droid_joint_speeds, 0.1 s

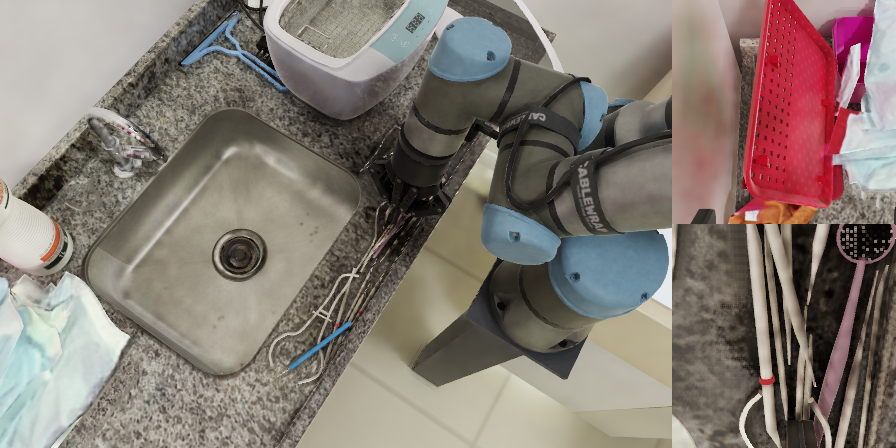R joints -74 -71 -159 -34 106 107, 243 -302 138, 0 26 -97, -100 1 0, 1. L joints -45 -53 -111 -85 71 41, 372 364 538, 50 0 -87, 0 -100 0, 88. Camera 157 4 874, 20 -30 -93, -83 -55 0

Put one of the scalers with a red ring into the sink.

[-0.02, 0.20, 0.09, -0.31, 0.00, -0.02, 0.82, 0.00, 0.00, 0.00, 0.00, 0.00, 0.00, 0.00]
